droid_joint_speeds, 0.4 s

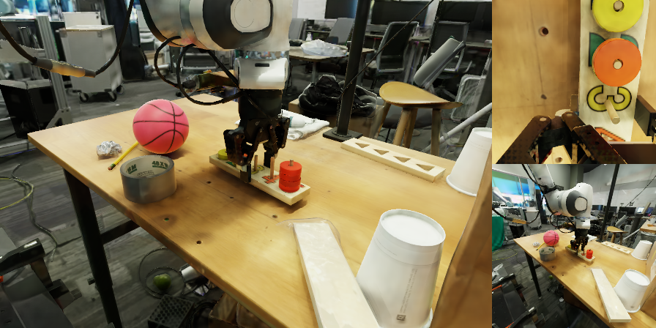R joints -7 17 3 -127 -2 145 90, 550 -37 27, 0 0 -100, 100 -5 0, 53. Camera 148 -384 305, 65 61 -44, 69 -72 2

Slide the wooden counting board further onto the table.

[0.00, 0.03, -0.01, 0.00, 0.00, 0.03, 0.00, 0.85]
